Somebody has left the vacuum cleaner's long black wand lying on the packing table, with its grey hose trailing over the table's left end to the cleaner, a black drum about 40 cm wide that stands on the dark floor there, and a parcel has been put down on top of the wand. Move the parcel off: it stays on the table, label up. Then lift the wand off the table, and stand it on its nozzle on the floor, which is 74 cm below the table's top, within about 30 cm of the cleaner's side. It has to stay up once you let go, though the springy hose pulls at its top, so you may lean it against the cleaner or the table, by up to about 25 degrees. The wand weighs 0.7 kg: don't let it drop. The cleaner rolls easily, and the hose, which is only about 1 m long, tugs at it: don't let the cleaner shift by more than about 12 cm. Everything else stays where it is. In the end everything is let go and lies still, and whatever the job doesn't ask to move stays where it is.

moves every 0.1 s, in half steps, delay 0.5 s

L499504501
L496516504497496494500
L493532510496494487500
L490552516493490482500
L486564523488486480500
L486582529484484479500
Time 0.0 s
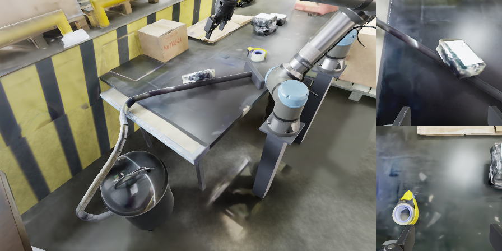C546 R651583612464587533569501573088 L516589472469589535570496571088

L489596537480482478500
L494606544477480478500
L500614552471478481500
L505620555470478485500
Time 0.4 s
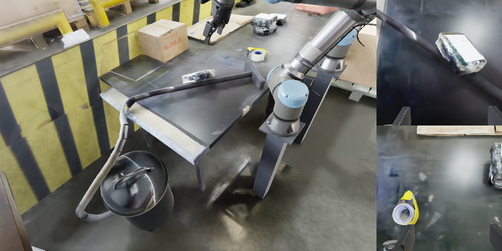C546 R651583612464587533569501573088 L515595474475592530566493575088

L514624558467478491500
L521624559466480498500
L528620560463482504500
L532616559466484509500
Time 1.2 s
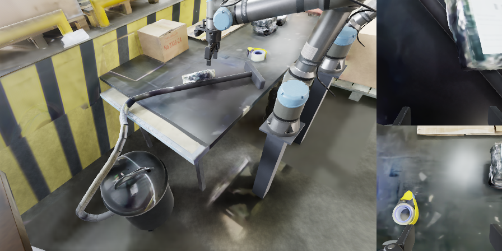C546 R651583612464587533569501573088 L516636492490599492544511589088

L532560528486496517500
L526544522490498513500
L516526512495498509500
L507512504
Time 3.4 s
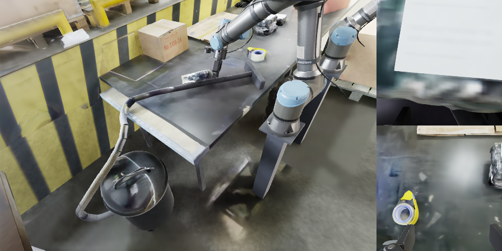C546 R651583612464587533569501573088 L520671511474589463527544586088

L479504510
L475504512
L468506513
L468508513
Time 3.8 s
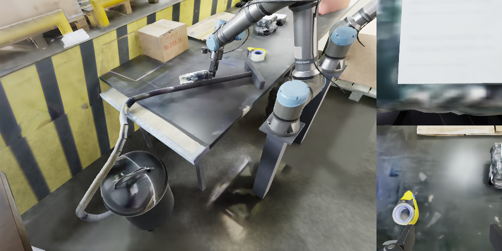C546 R651583612464587533569501573088 L515673514474589463527544586088

L471508513
L469508515
L469508515
L478506509
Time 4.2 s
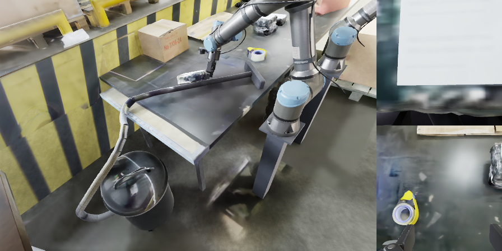C546 R651583612464587533569501573088 L511674516474589463527544586088

L478504509
L476504510
L469508515
L469508512
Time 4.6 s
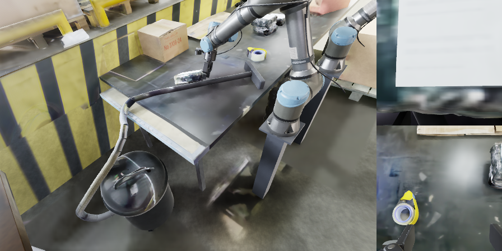C546 R651583612464587533569501573088 L505676518474589463527544586088

L469508512
L469508512
L469508515
L478504509
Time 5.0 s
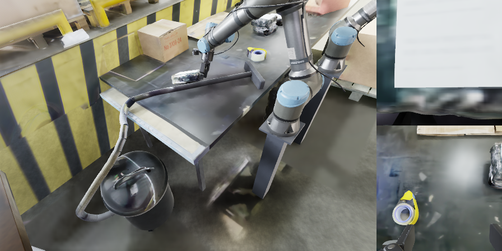C546 R651583612464587533569501573088 L501677520474589463527544586088

L478502509
L476502510
L468502513
L468502513
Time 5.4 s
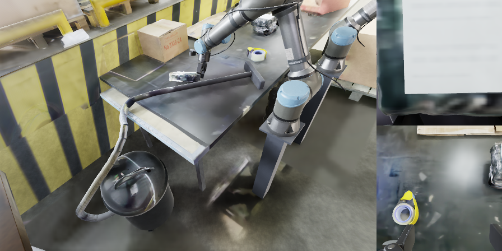C546 R651583612464587533569501573088 L496678523474589463527544586088

L473500510
L475500512
L472500512
L468502513
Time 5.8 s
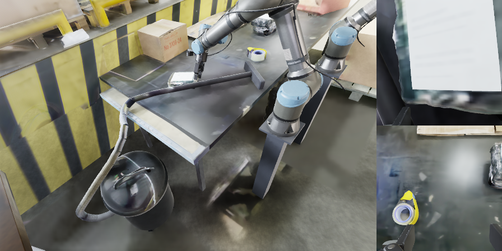C546 R651583612464587533569501573088 L492679525474589463527544586088

L468502513
L473502510
L496496501
L515492493
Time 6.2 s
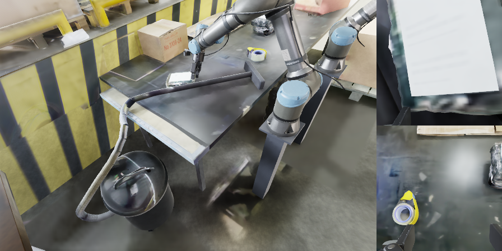C546 R651583612464587533569501573088 L487679527474589463527544586088

L524490490
L515482493
L511474494
L511468494
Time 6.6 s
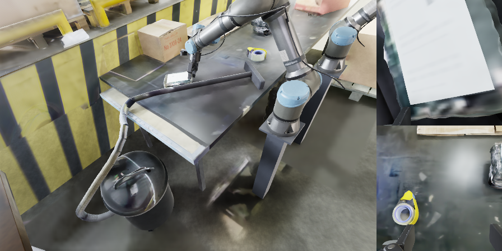C546 R651583612464587533569501573088 L482679529474589463527544586088

L511468494
L511468494
L510468493
L511468494
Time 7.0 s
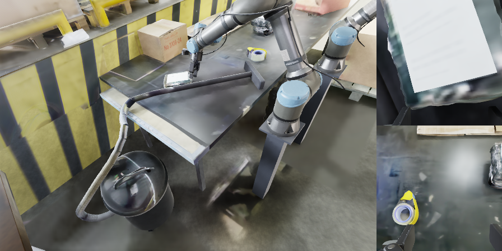C546 R651583612464587533569501573088 L485677528474589463527544586088

L508472494
L506484497
L501494499
hold
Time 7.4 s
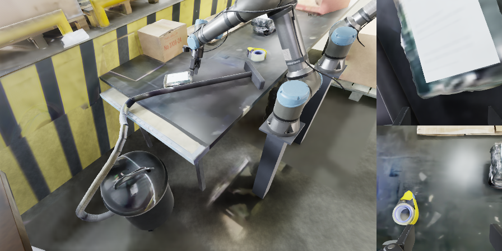C546 R651583612464587533569501573088 L487672527474589463527544586088

hold
L501500496501498496500
L505508480505490489500
L509516462511480477500
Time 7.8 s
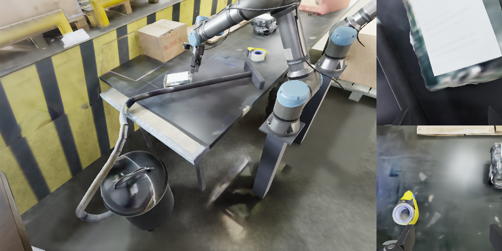C546 R651583612464587533569501573088 L488668526474589463527544586088

L516520446518470467500
L523520442523462459500
L530512443527456457500
L532500450530452454500
L529488458532450458500
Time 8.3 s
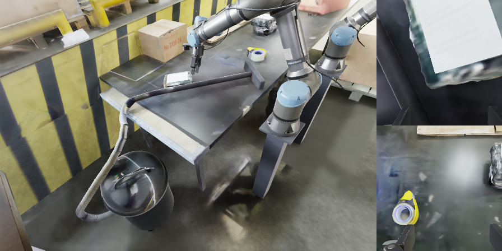C546 R651583612464587533569501573088 L489669524479591464526541588088

L523480470532452461500
L518474478528456468500
L510474487522466474500
L504482493512478484500
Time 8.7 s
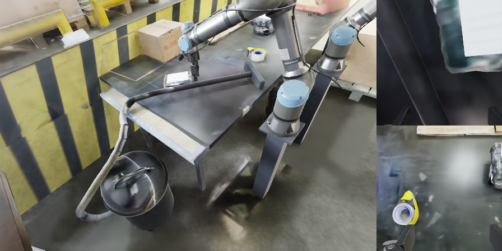C546 R651583612464587533569501573088 L494672514511597477511522597088

L500492497506490494500
hold
hold
hold
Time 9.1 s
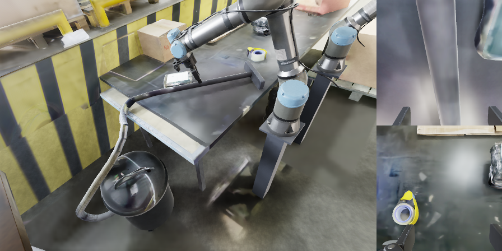C546 R651583612464587533569501573088 L498668509537593503485503599088

hold
L504510501500500500474
L510520504500500500474
L513528504500500500474
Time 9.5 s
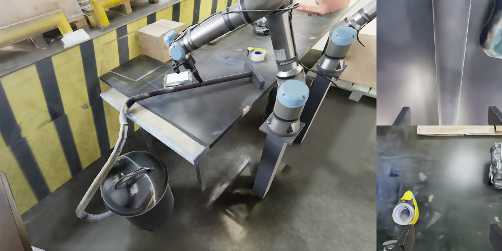C546 R651583612464587533569501573088 L499667508541591509478500598088

L513528504501500499490
L510524504
L510522504
L507518504
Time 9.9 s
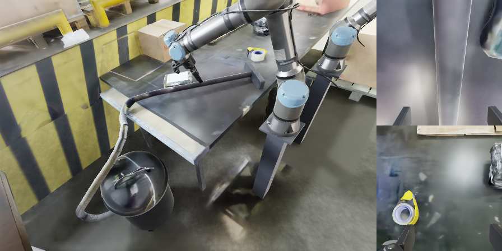C546 R651583612464587533569501573088 L499667508541591509478500597079

L509516503
L507516504
L509516503
L506516503
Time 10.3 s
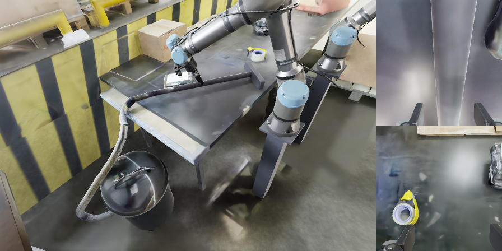C546 R651583612464587533569501573088 L501672509541591510477500597061

L506514503
L506512503
L506510503
L506510503
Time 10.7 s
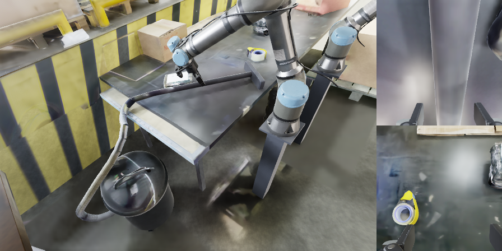C546 R651583612464587533569501573088 L502674509541591510477500597061

L506510503
L504510501
L504508501
L504508501
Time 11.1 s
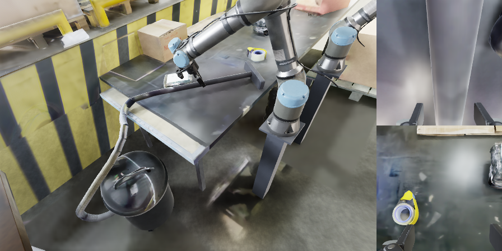C546 R651583612464587533569501573088 L503676509541591510477500597061

L504508501
L504508501
L504508501
L504508501
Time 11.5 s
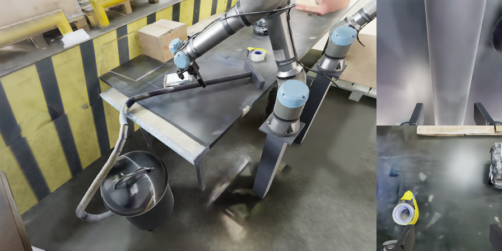C546 R651583612464587533569501573088 L503678510541591510477500597061

L503508503
L503508503
L504508501
L504506501
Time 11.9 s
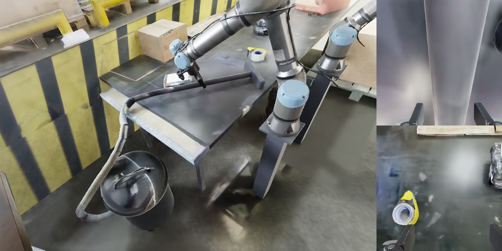C546 R651583612464587533569501573088 L504679510541591510477500597061

L504506501
L503504503500500500460
L501504501500500500460
L501502501499500499460
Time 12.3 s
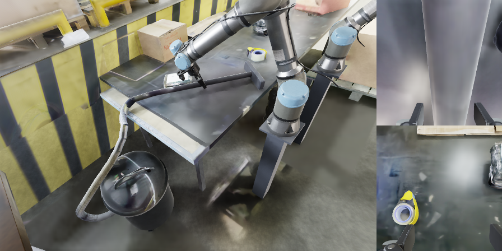C546 R651583612464587533569501573088 L504680510541591510477500597061

L501502501499500499460
L501502501500500500465
L500502500500500500465
L500502500500500500465
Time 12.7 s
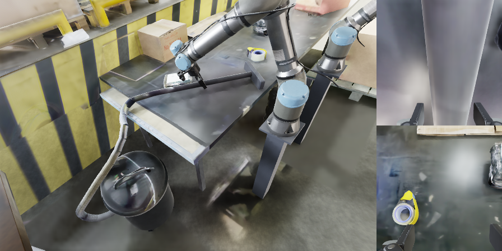C546 R651583612464587533569501573088 L504680510541591510477500597052

hold
hold
hold
hold
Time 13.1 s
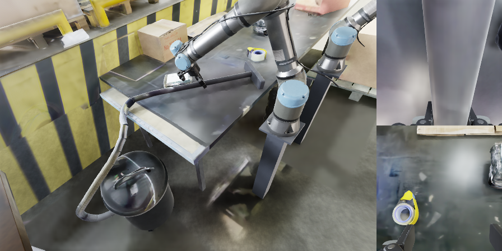C546 R651583612464587533569501573088 L504680510541591510477500597035

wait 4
L503490497
L503478494
L501468493
L498464493
L498464493
L498464493
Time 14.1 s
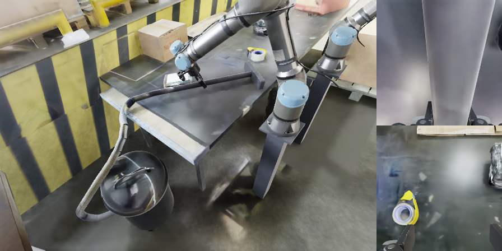C546 R651583612464587533569501573088 L504680510541590510477500597035

L497464494
L497464494
L499472496
L499474496
